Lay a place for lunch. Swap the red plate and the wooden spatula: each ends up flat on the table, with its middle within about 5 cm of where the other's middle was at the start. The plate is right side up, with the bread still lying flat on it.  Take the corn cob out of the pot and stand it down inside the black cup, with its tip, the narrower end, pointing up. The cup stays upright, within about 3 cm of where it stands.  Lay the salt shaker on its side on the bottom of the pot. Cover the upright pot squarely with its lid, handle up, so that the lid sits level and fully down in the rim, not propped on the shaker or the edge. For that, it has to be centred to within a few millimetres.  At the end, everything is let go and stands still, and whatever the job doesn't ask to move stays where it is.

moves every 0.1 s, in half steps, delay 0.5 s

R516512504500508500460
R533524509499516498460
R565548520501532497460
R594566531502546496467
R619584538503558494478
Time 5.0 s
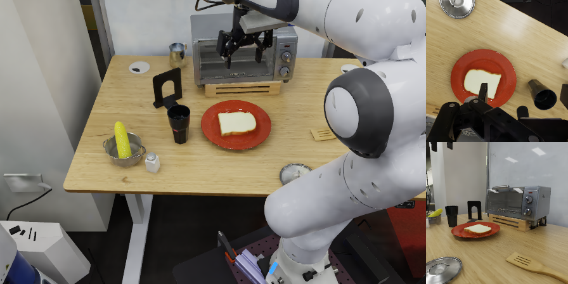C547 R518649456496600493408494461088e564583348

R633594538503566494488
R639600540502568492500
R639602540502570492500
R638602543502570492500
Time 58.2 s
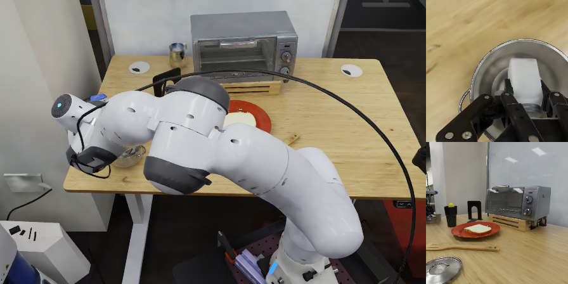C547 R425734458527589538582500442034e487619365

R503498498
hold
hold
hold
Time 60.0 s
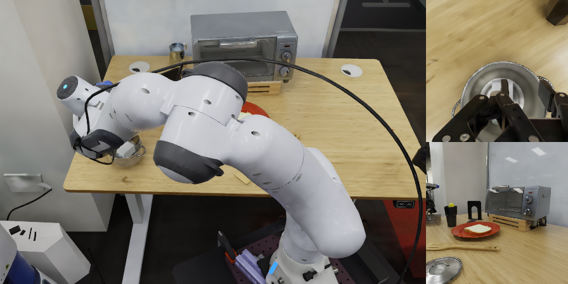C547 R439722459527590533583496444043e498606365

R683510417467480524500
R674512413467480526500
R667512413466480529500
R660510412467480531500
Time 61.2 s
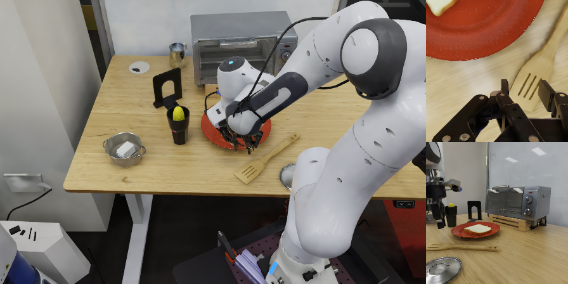C547 R531725446513599500592488463043e581588374

R567510464491484521500
R543508475493486516500e552548454
R513508486497488511500
R492508491500490507500
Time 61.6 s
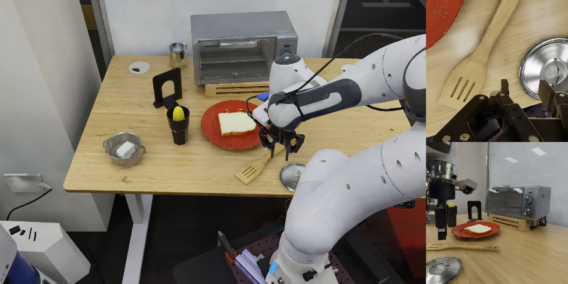C547 R559725439504599487595492469043e600595359

R480510493501490506500
R478510494503490505500
R478510494502492503500
R478510494502492503500
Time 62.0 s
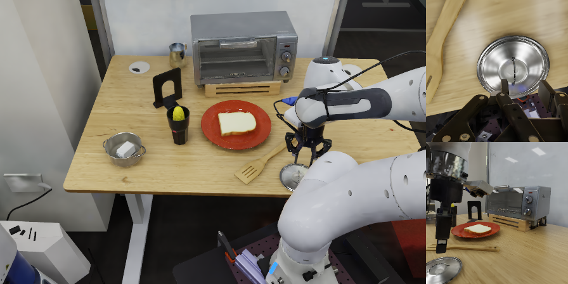C547 R571725435498598482596497473043e607600350

R477510492500494504500
R480510493500496504500
R486506496
R493502500
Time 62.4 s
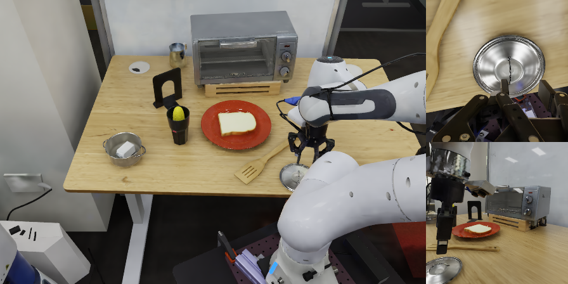C547 R572725435498598482597498475043e609602348

hold
hold
hold
hold
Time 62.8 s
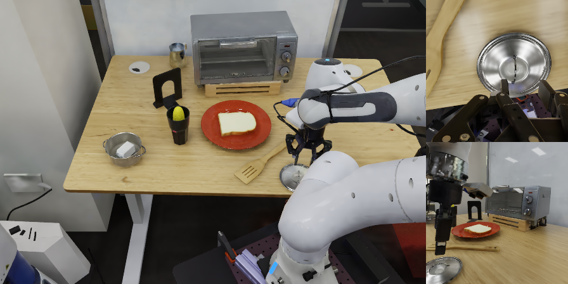C547 R569726434496598482597500478043e610603349

R501516497501500497483
R501532495501500497483
R499546491502498499486
R497554490
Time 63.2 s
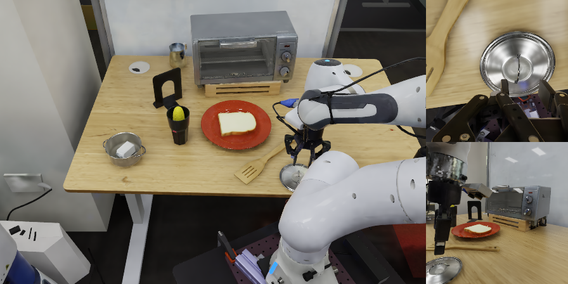C547 R569726434496598482598500478043e611604348

R498548492501498497500
R500540496
R503528498
R505522501e492490526
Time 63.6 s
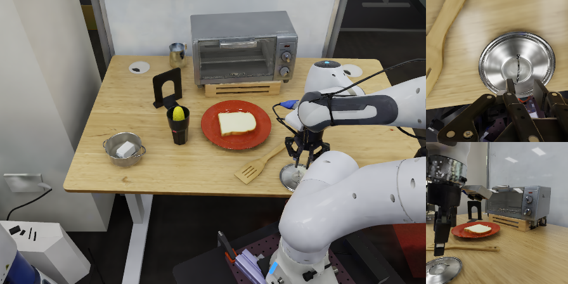C547 R569729433496598483598501479026e611604350

R505514501e494492517
R505510504
R503504505
R503504505
